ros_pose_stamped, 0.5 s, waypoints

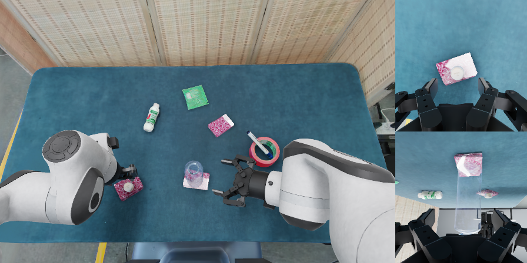R 355 -86 134, 30 82 -49, -94 33 -2, 85. L 354 225 109, -1 0 -100, 21 -98 0, 62. Camera 213 -37 843, 38 2 -92, -1 -100 -3
right_pose: {position: {x: 0.3549, y: -0.0864, z: 0.1340}, orientation: {x: -0.504, y: 0.701, z: 0.285, w: 0.417}}
right_gripper: {position: 0.0849}
left_pose: {position: {x: 0.3545, y: 0.2250, z: 0.1091}, orientation: {x: 0.995, y: 0.105, z: -0.004, w: 0.001}}
left_gripper: {position: 0.0622}

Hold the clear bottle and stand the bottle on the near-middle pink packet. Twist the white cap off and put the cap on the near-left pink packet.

right_pose: {position: {x: 0.3451, y: -0.0864, z: 0.1387}, orientation: {x: -0.507, y: 0.702, z: 0.292, w: 0.406}}
right_gripper: {position: 0.0850}
left_pose: {position: {x: 0.3476, y: 0.2291, z: 0.1123}, orientation: {x: 0.993, y: 0.119, z: -0.003, w: 0.000}}
